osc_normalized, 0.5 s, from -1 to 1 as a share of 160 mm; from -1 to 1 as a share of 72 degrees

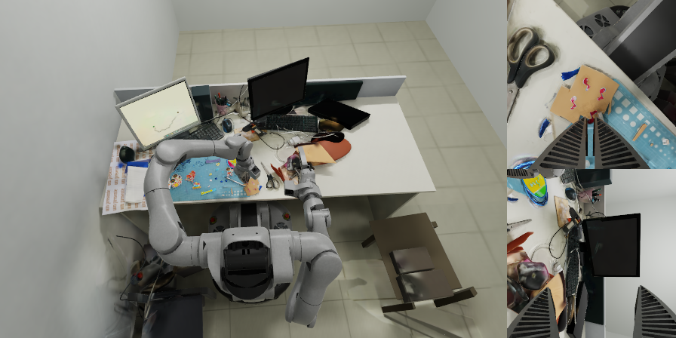R 439 -240 286, 94 2 -33, 33 2 94, 119. L 472 11 40, 0 -1 -100, -70 71 -1, 9. Camera -189 -26 1308, 50 -1 -87, -4 -100 -2

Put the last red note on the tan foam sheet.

[0.000, 0.000, 0.000, 0.000, 0.000, 0.000, -0.98, -0.019, -0.071, -0.073, 0.000, 0.001, -0.037, 0.63]
